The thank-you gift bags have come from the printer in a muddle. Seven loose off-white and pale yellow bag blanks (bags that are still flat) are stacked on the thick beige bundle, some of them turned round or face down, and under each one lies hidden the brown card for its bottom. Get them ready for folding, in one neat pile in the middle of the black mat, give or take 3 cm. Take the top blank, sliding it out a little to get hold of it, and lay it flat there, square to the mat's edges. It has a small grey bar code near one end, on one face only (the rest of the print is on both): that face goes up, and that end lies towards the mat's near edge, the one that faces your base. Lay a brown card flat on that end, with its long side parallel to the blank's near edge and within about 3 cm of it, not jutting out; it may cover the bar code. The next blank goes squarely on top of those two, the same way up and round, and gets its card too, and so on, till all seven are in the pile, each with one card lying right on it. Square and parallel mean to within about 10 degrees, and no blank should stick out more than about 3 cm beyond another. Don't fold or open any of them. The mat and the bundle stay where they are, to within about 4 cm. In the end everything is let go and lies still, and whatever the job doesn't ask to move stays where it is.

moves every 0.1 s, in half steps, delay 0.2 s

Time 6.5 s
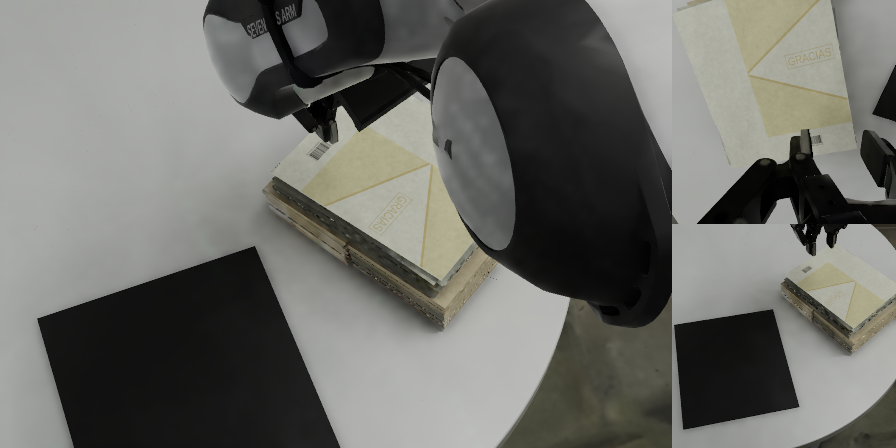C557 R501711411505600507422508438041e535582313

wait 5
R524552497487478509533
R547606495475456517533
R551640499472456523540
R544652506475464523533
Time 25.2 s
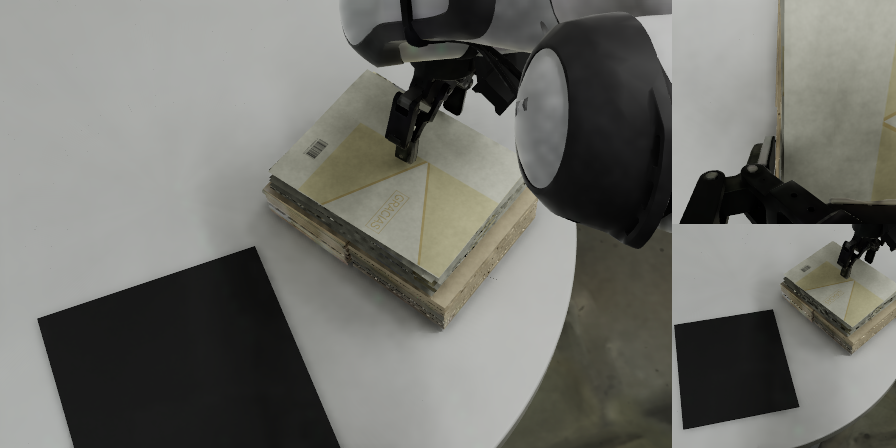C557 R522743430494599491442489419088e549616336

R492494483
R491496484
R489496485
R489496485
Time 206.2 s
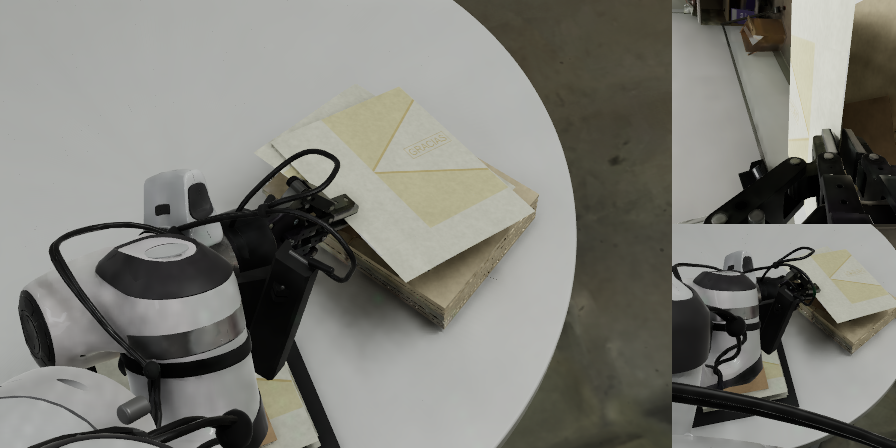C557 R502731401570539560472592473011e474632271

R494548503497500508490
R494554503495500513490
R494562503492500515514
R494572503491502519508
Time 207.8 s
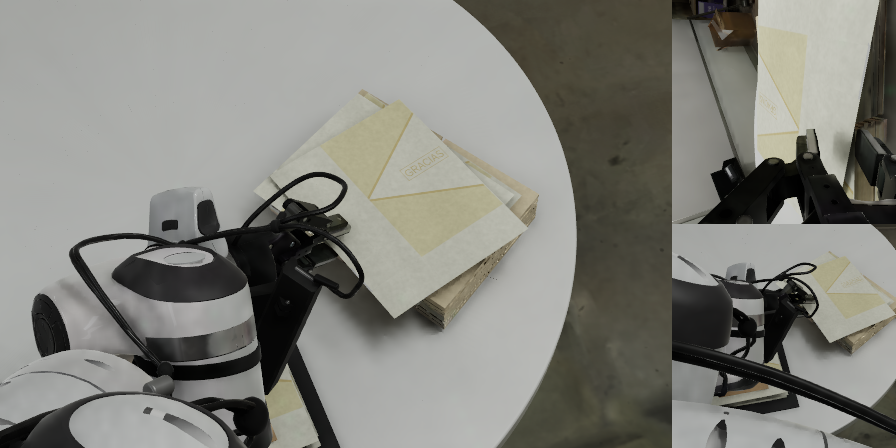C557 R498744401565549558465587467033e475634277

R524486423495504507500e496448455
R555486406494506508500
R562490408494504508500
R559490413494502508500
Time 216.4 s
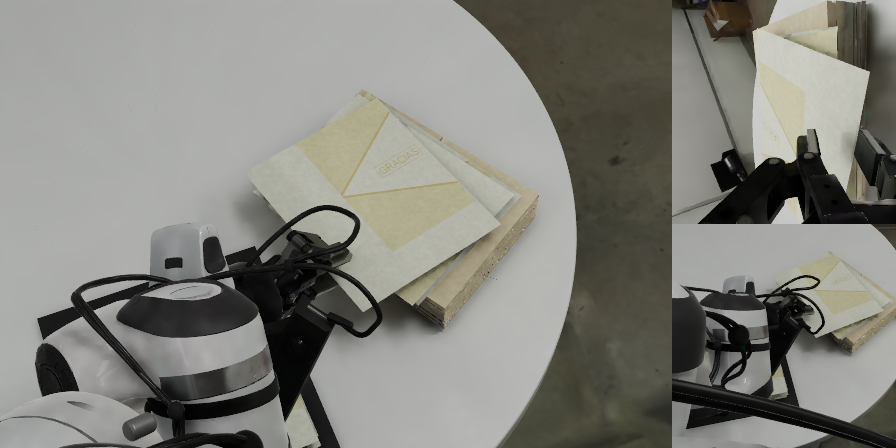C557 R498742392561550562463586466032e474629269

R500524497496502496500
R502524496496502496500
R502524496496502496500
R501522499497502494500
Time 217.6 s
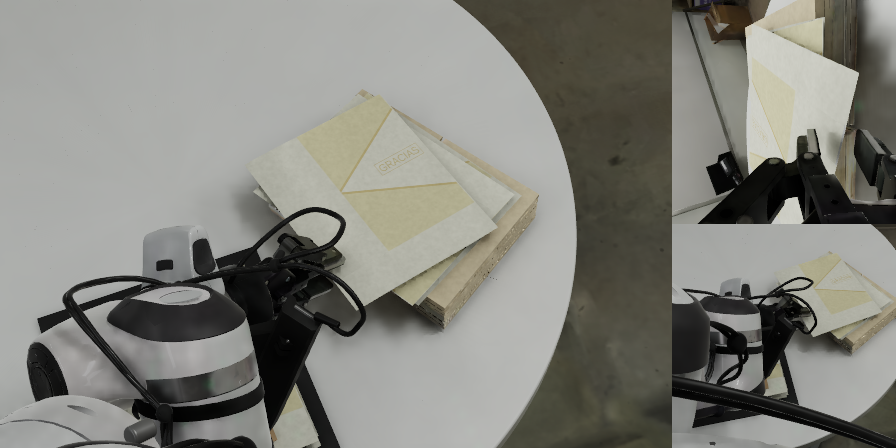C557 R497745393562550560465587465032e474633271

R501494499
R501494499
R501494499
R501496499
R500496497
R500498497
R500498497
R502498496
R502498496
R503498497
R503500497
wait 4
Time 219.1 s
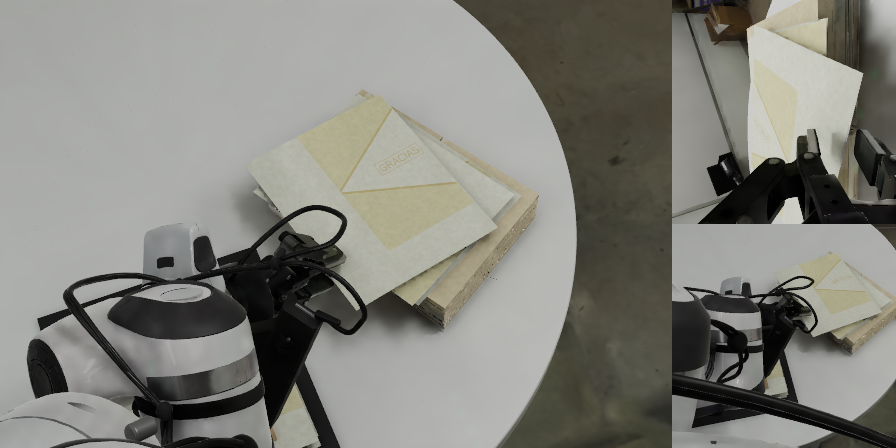C557 R498745393563550560465587465032e474632271

hold
R496500504501502501500
R491502508504504504500
R487502518505506506500
R480504529508508509500
R480506535511510509500
R483508538511510509500
R492514535508506506500
R500518533507504505500
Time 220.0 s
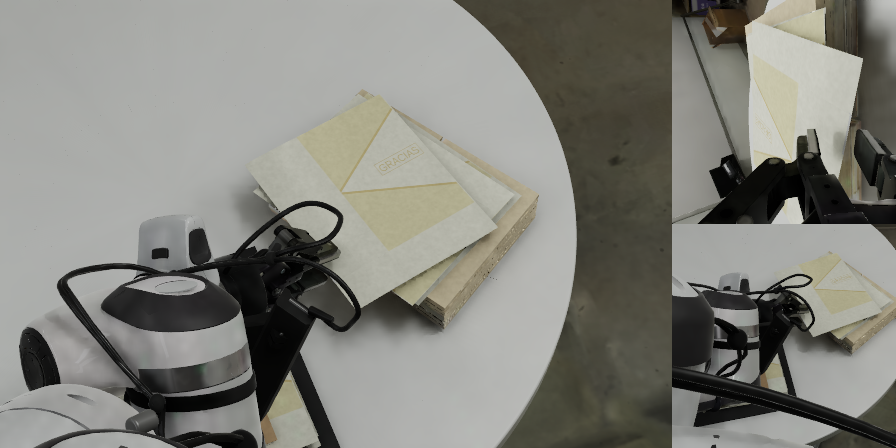C557 R496744394563550559461586467032e474632272

R506522527507504502500
R507526526507502502500
R503526521506502500500
R498524518506500500500
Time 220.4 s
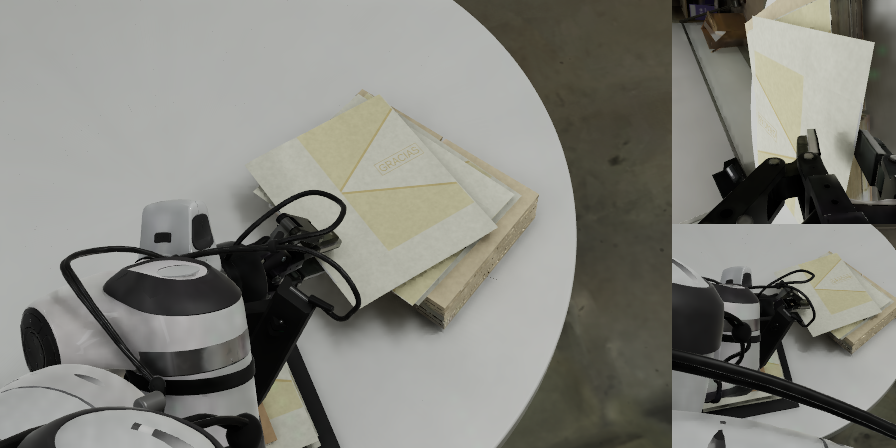C557 R496744397563551558459586469032e475632274

R495522515507500502500
R494520514506500503500
R491516511507500502467
R488512511507500499467
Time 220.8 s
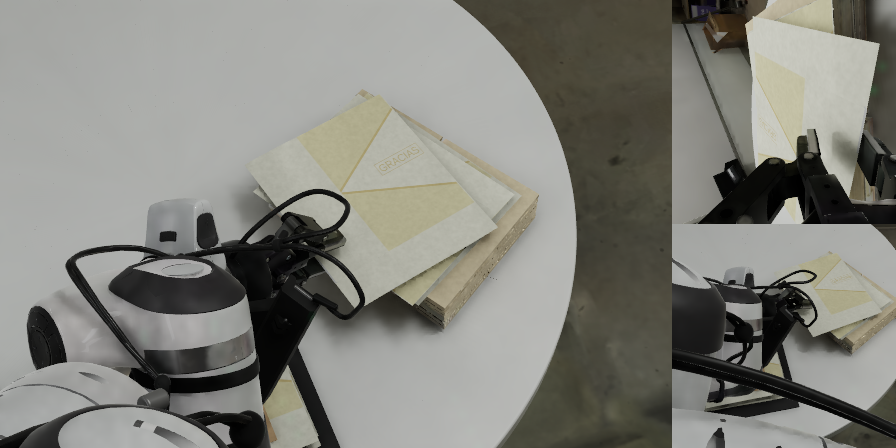C557 R497745398564550558460586469032e475633275

R491496511509500495471
R495478510510500490482
R500456511515500486489
R505438514516498482490
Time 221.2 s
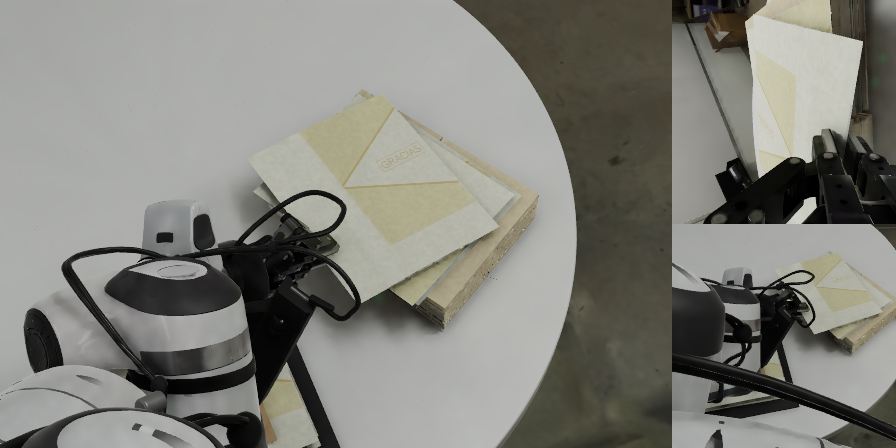C557 R497745398564549559460587471011e474634275

R508422514515498484491
R509412513513496485493
R518406516512496486495
R526400517509496486500e501462477
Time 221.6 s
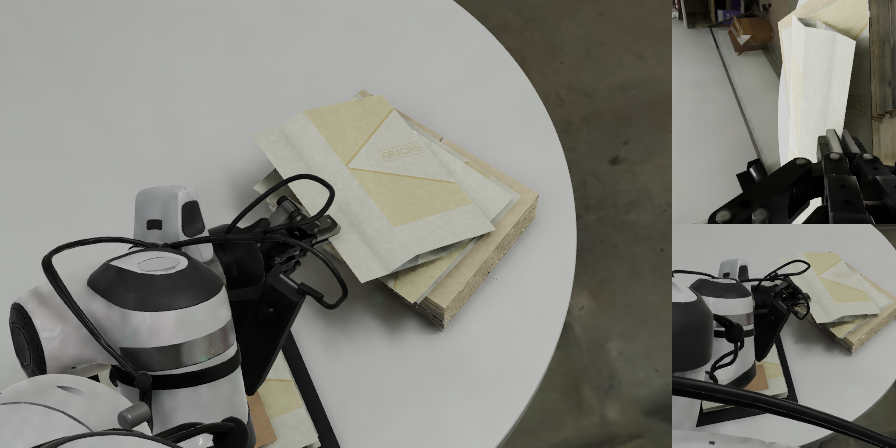C557 R497736400568542560465591476004e474634272

R524424511506496489500e501466486
R517452503502498493500
R509474495
R502486493
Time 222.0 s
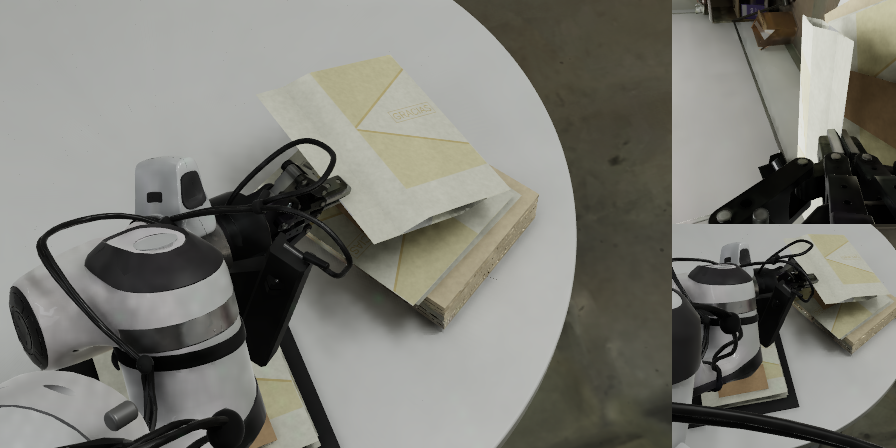C557 R500724403569535563470593481003e474631269

R500488494
R500488494
R500490494
R499492496
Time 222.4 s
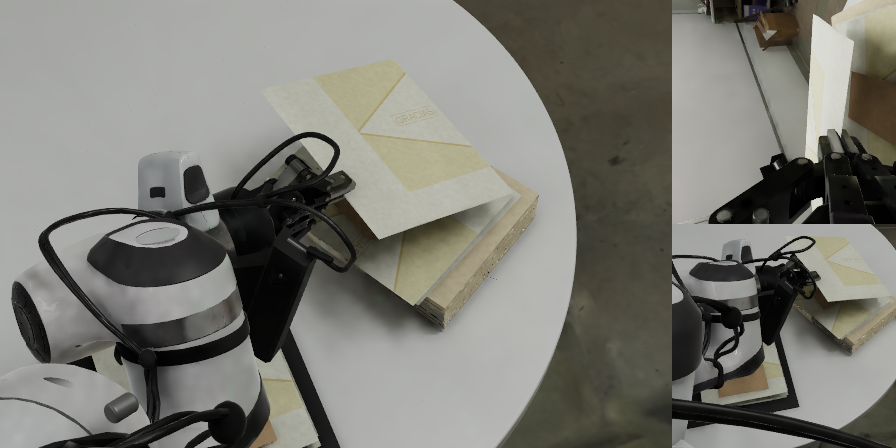C557 R501723403569535563471594480003e474630269

R500494497
hold
hold
hold
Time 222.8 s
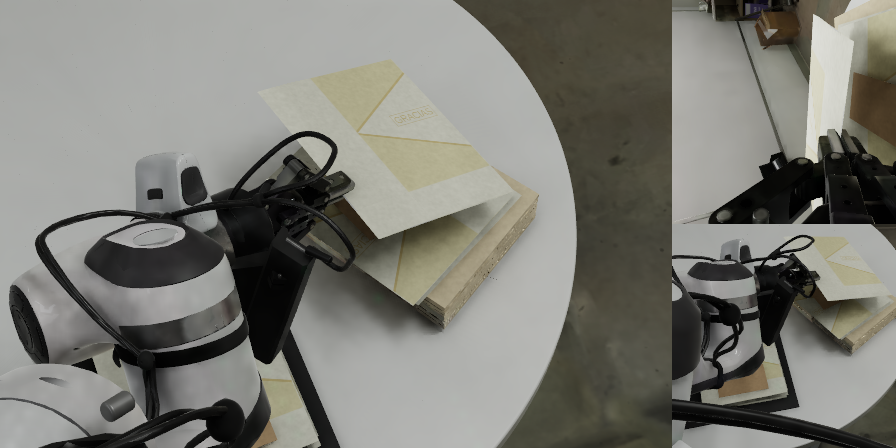C557 R501722402569535563472594479003e474629269

hold
hold
hold
R478472520487508512497
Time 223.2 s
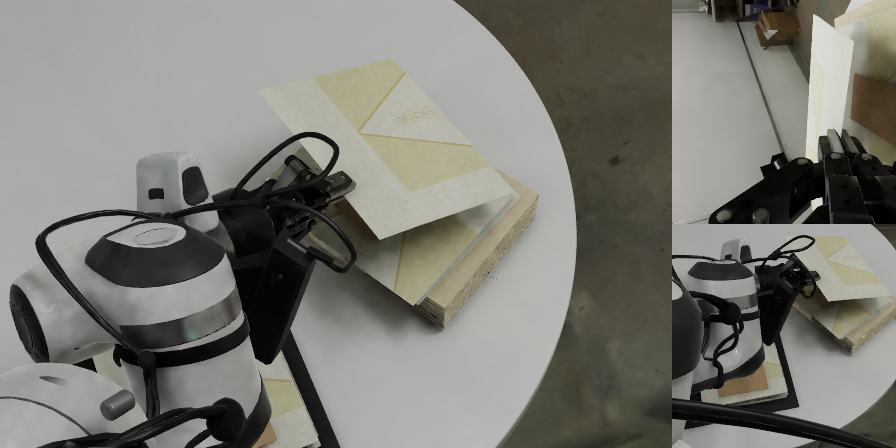C557 R501722402569535563472594480003e474627269

R459444538473518527497
R418402565448528559497
R386372586430538589497
R365380575423530612497
R356390559429516623497
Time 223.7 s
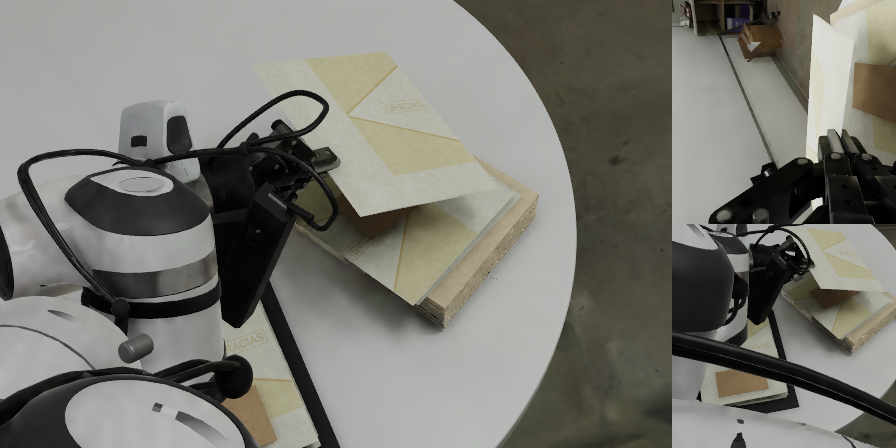C557 R496715406570548553459588474003e479617276

R353440497439498622497
R348494436447484617497
R367540386456480606497
R394562364464480599497
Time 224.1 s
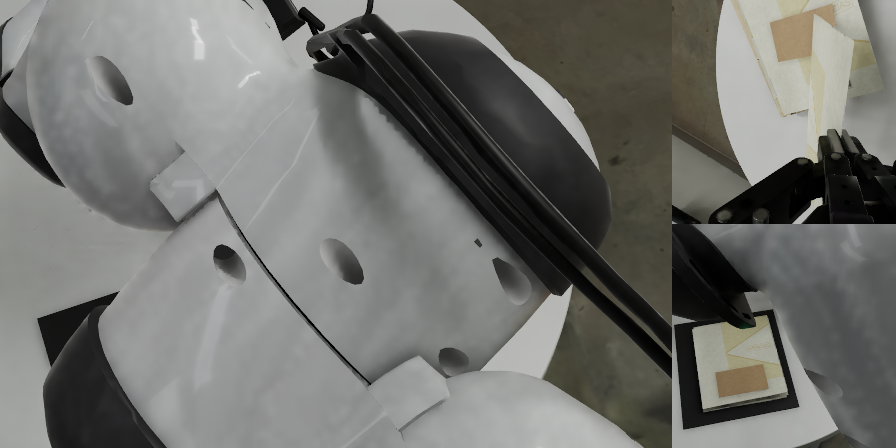C557 R478698414530593522417537458003e501592297

R452560351468492587497
R498548347471502578497
R529534340472516570497e608436493
R542526330471526563497e601438483
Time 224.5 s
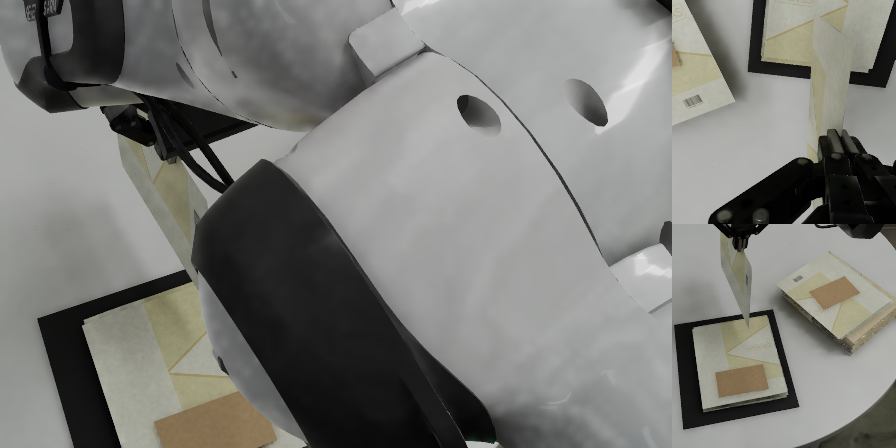C557 R461706394479598500416482449003e516582301

R544524347474528549497
R543526367477526534497
R532532413486518521497
R519538453494512511497
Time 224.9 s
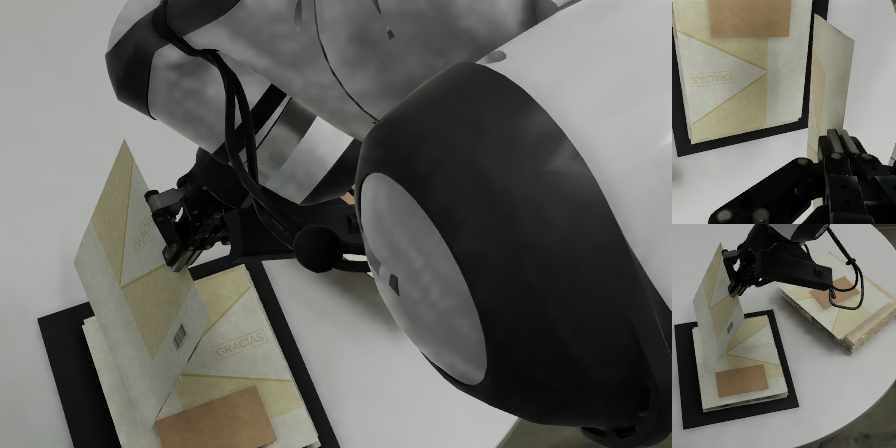C557 R464712370449585487422448465003e528575301

R511540485498508507497
R506542503501506504497
R505538512503506503497
R505532514503506503497
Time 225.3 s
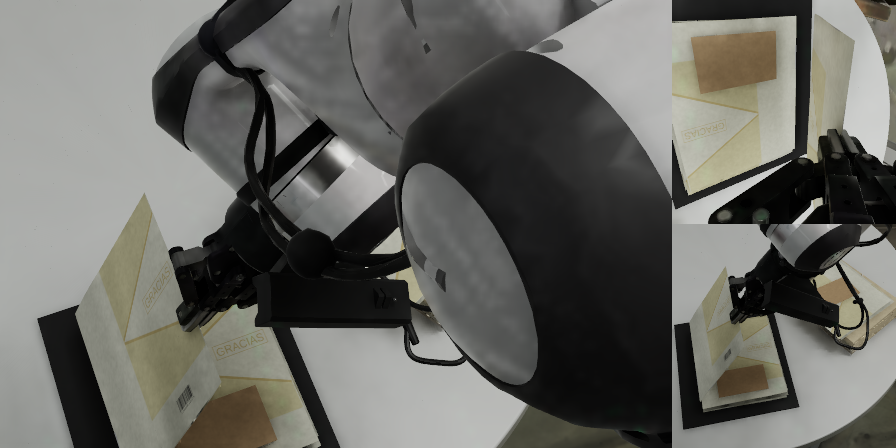C557 R467715360444581484424442471003e531573300

R505528517504506502497
R505522520504506502497
R505522520504506502497
R506522521504508502497
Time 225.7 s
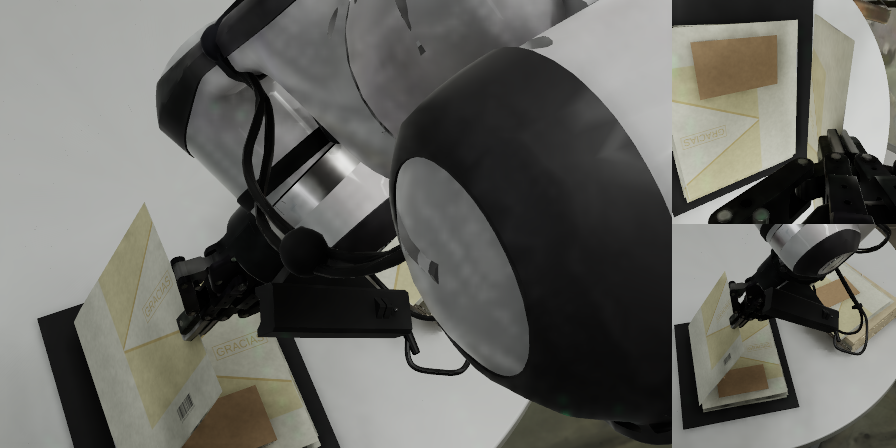C557 R467717359443581484425441471003e530574301

R506520519503506500497
R502516514
R498508510
R495502507
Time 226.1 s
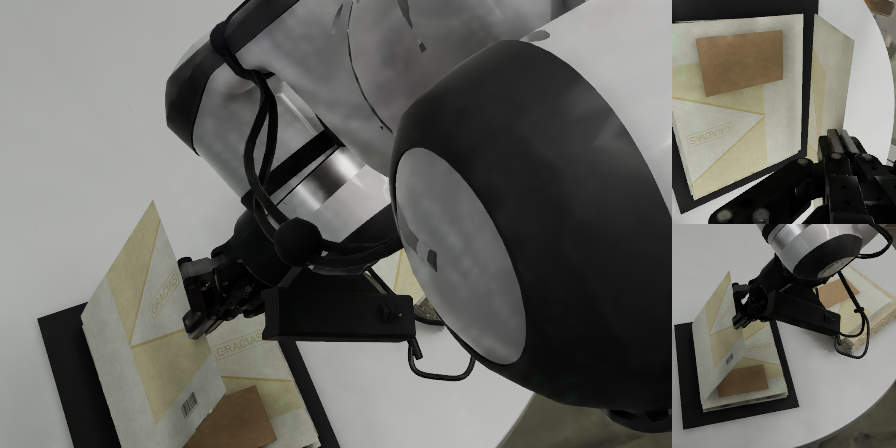C557 R468719360442581486424441472003e530575302

R496498504
hold
hold
hold
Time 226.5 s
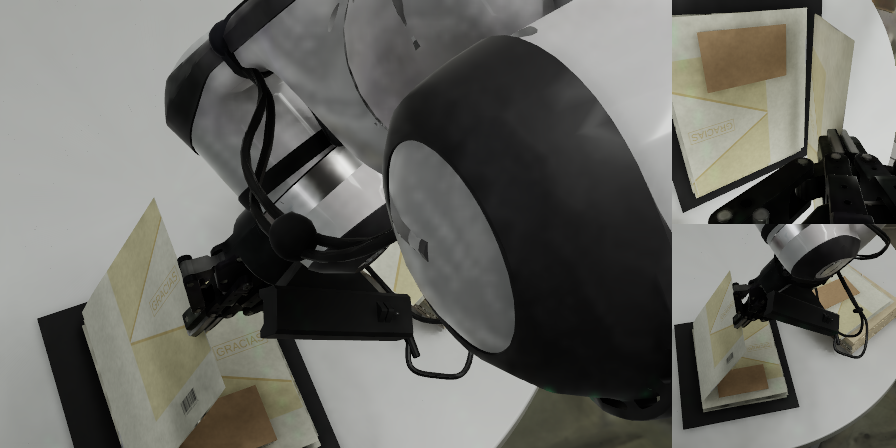C557 R467720362442581487424441472003e530576304

hold
hold
R503500497
R503500497
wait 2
R503502494
R506506492499498499497
R509512492
R513518493
R530530500497496500514
R545542507
R557562515500498500516
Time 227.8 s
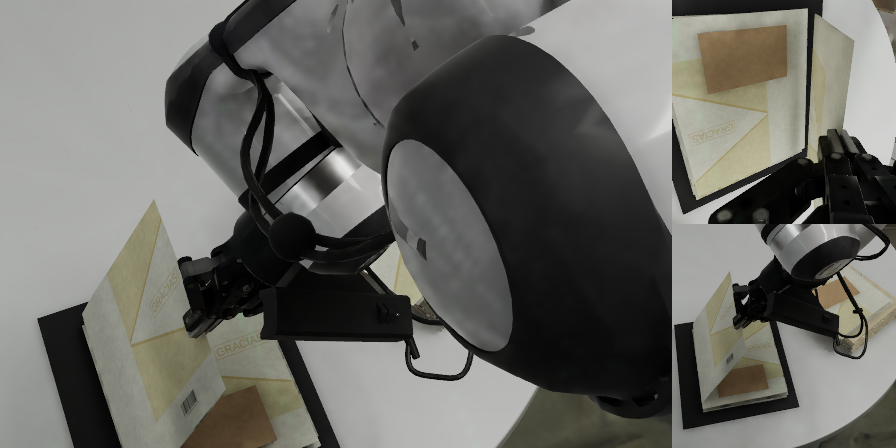C557 R468721361443581487424441472004e530576304

R564578520499498501506
R556590519499498501509
R545598519498498504505
R528594518498498504505
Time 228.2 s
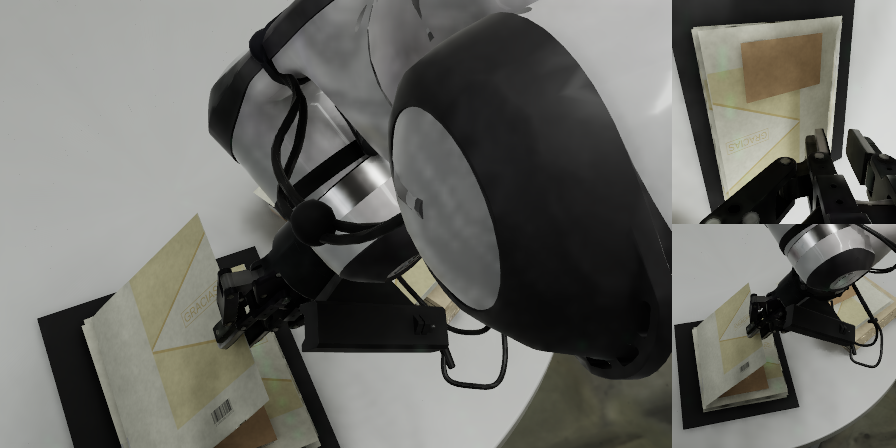C557 R477729363444582486423443472022e531580309

R516590515
R505580514
R501572513
R504550516
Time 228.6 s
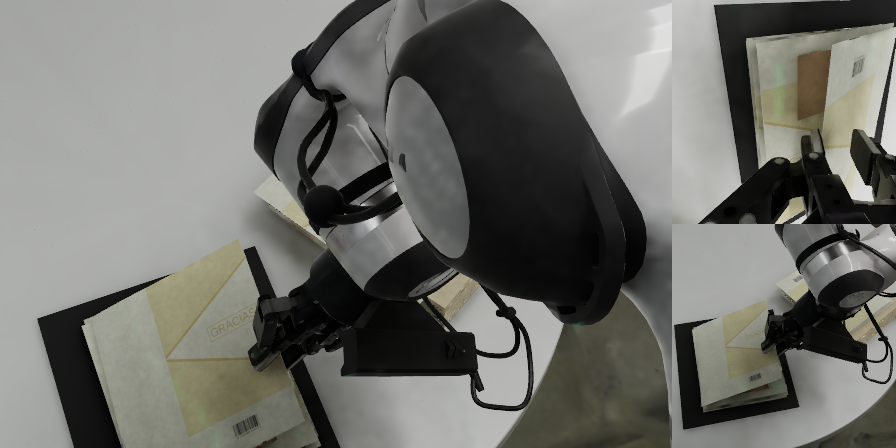C557 R483742363444581486423442473027e531588317

R508530517
R522500521
R533476524
R530438518504498499500
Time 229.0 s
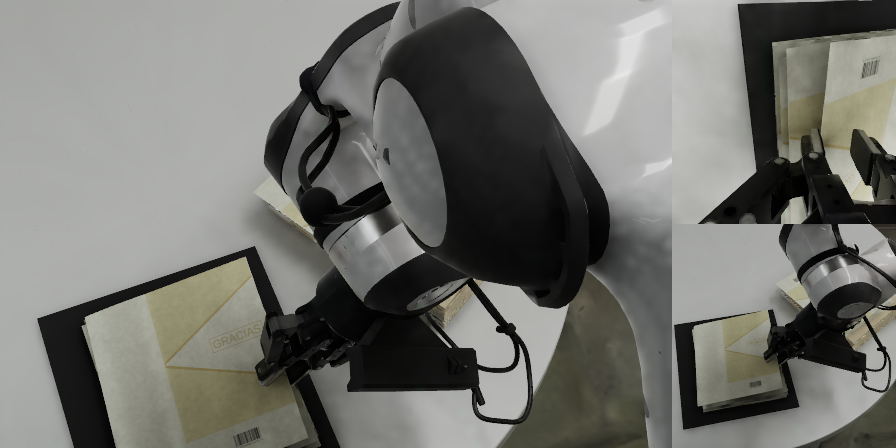C557 R484749364444581485423442473027e530593321

R524402511505496493500
R520388519515480478516
R523384525526468463516
R533402554540444446529
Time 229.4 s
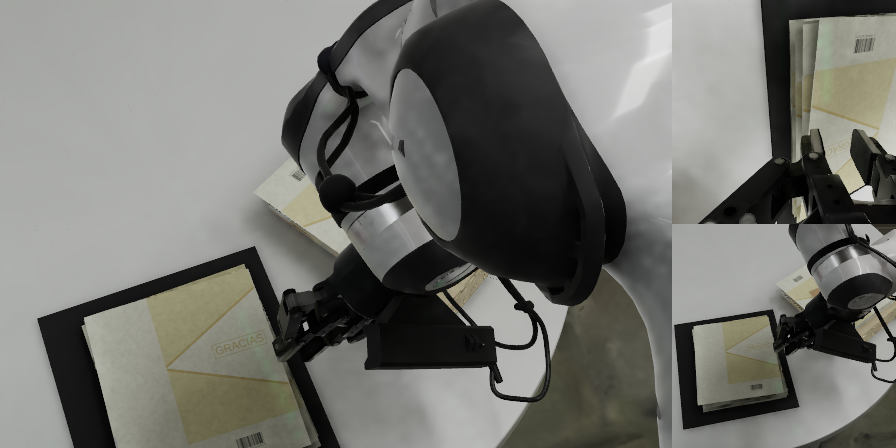C557 R488744369445583488422444470029e531590319

R541422577548424437519
R548458587543408438526
R552488594535398443519
R557516600526390451509
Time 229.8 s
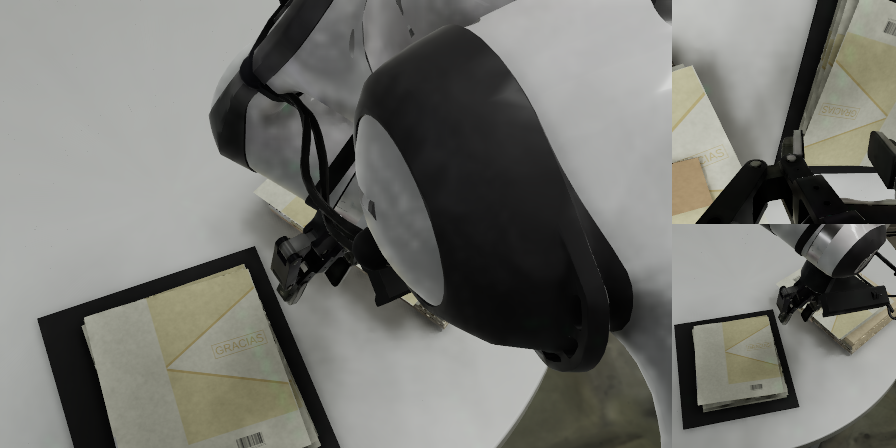C557 R492730380471595494426474438055e527582310

R562538609517380457500
R565548614510368469500
R566552619499356479500
R566548621496350490500
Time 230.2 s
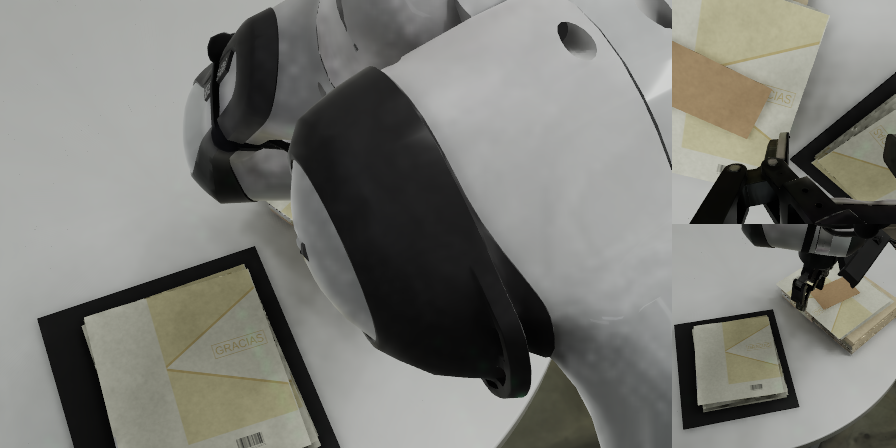C557 R499729393496600501470500405070e523585310

R566546624494346497500e581582597
R549550597494382500509e572576581
R531554566496420501509
R511560536496456501508
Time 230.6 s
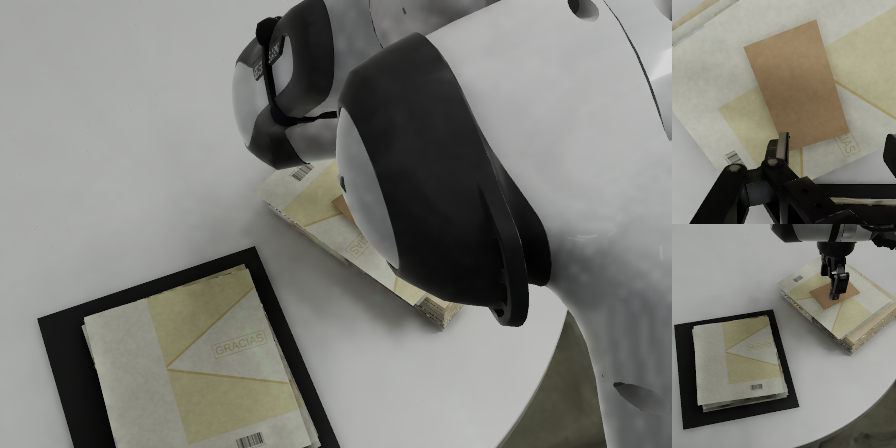C557 R509736409501600502543501410071e528594320

R492564515496474498500
R487554509496484498500
R490542510497490497500
R495526513500492497500
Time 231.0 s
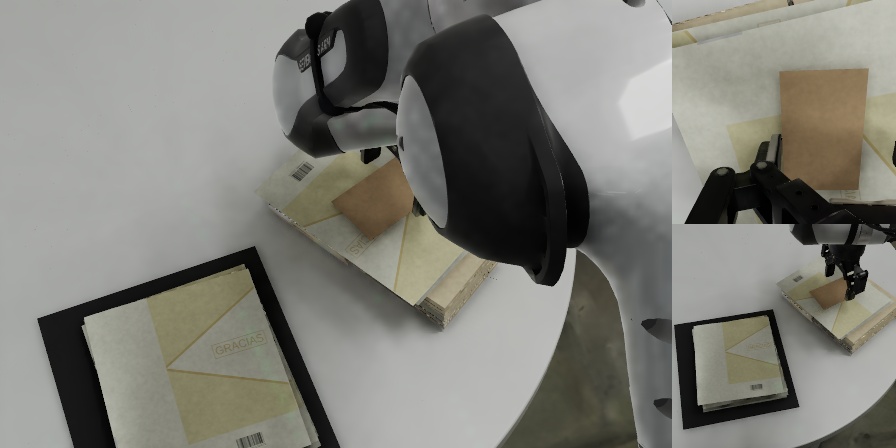C557 R512744414499600500563501422080e533602327

R501514513500494497500
R502506511
R502502511
R502502509
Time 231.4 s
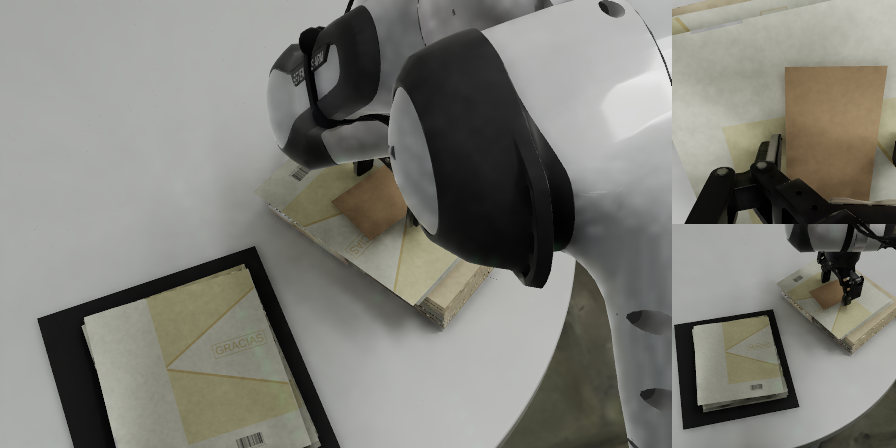C557 R511747414499600500564500423080e533605329

R502504509
R503504506
R503504503
hold
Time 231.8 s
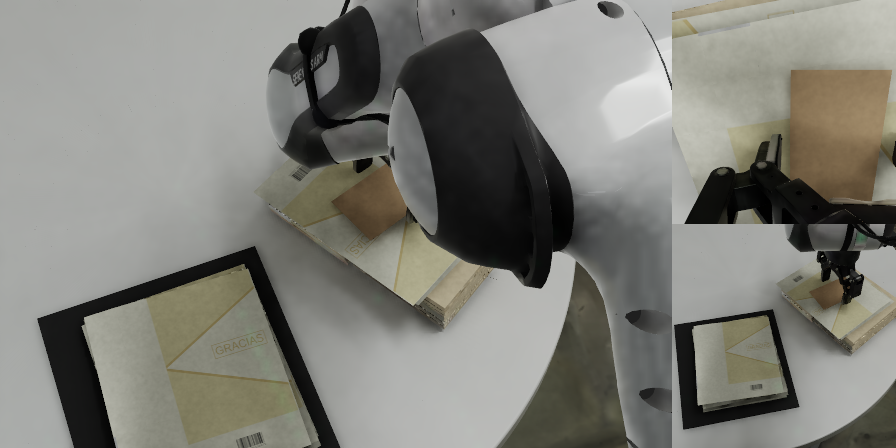C557 R511747415500600500565500424080e533606329

hold
hold
hold
hold
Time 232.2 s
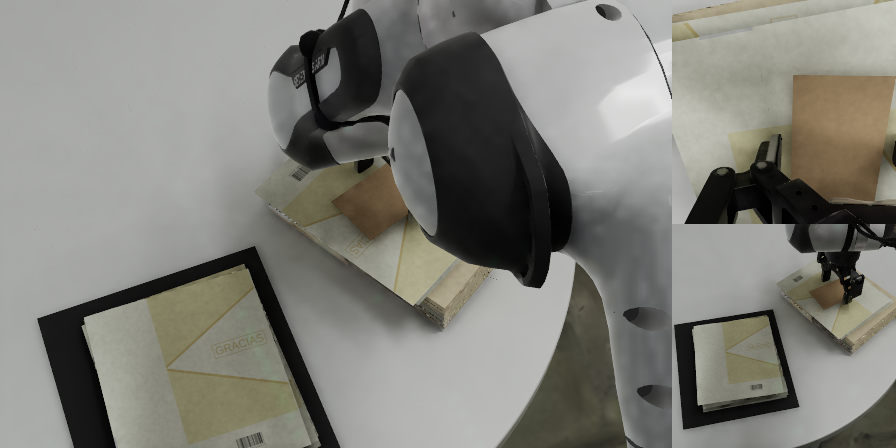C557 R512748415500600500566500425080e533606329

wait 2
R500502497
R500504497
R501504499
R501504499
R501504499
R501504499
R500504500500500500468
R500502500500500500468
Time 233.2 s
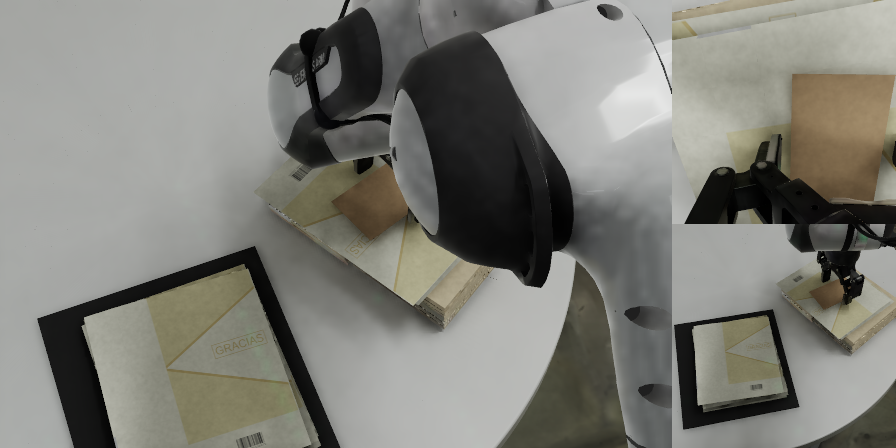C557 R512748415500600500566499425080e533607329

R500502500500500500472
R503504494500500500482
R505498493500500500486
R505488493500500500486
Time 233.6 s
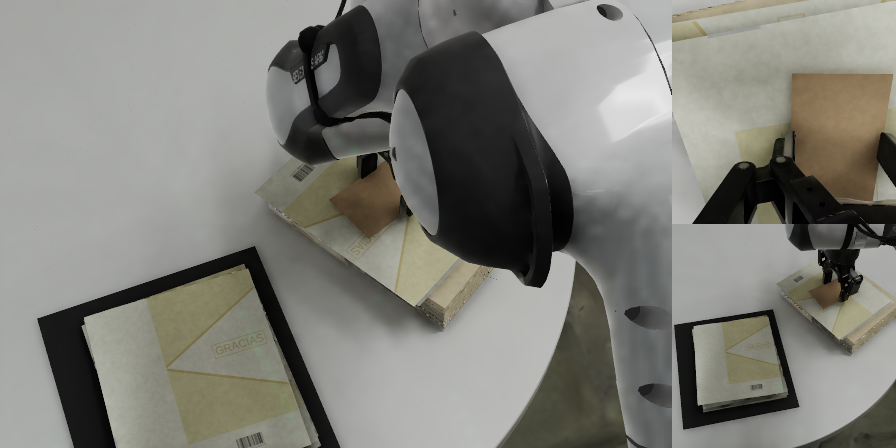C557 R511748416500600500566500425061e533606329

R502464490500502500486
R501442486
R474436448499508499490
R448434409496514498490
R412442355496524498490
R385450317496530496490
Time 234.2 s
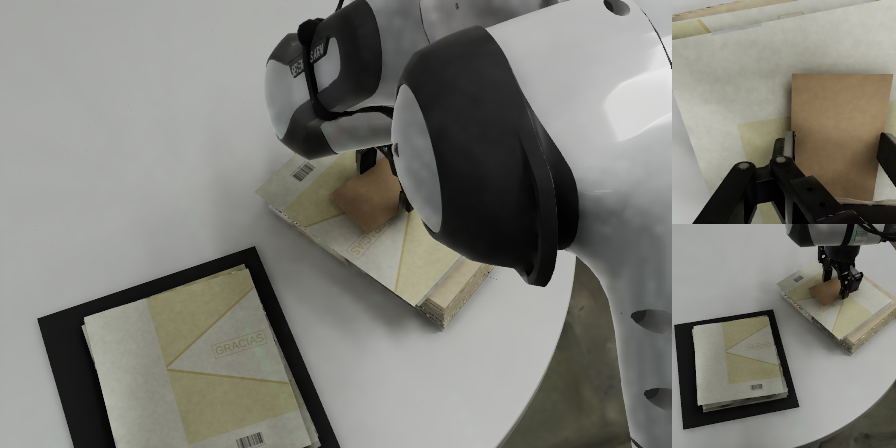C557 R510745414500600500565500424061e532604328

R379460304497532497490
R386466306500534497490
R398478313501536499490
R408488321501538499490
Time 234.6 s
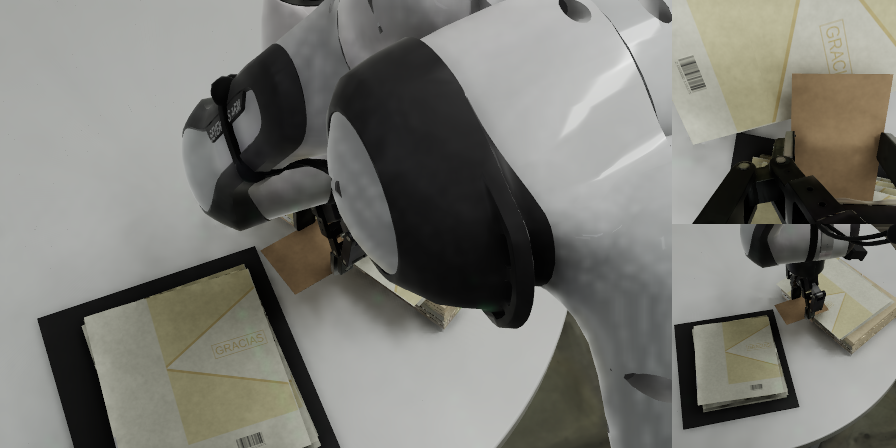C557 R492742391502600495556495418061e524594319

R420500340501536499490
R426508358503532500490
R449524398504526499490e465494465
R465536429504522502490
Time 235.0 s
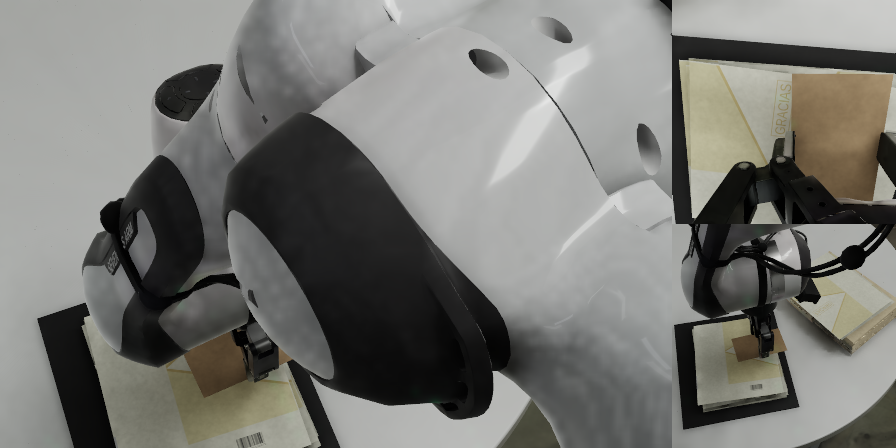C557 R475744364503600493544492411061e515589309

R484542465504516502490
R498548489506512500490
R501540501506510500490
R497530506506508500490
